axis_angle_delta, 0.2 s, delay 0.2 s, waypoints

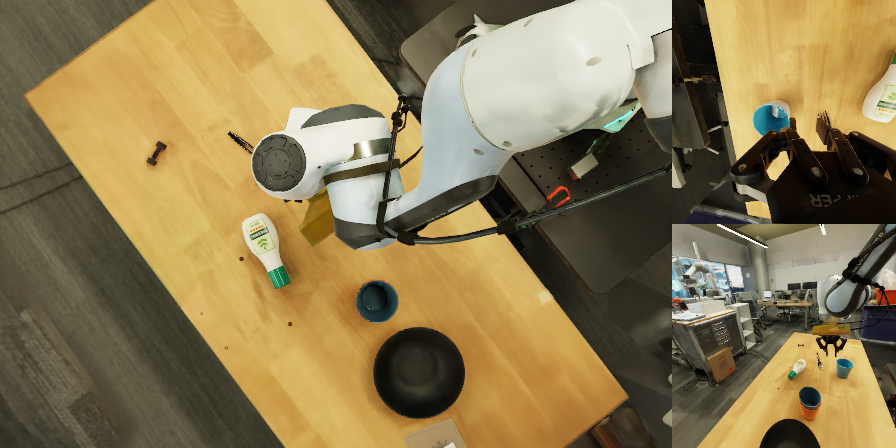R 478 -146 136, -16 1 -99, 99 -1 -16, 32. Camera 545 -34 1166, -3 -3 -100, -81 58 1

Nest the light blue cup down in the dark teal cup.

position: -2.1 -1.6 -0.2; rotation: -0.50 0.06 0.87 1.3; gripper: 3.1
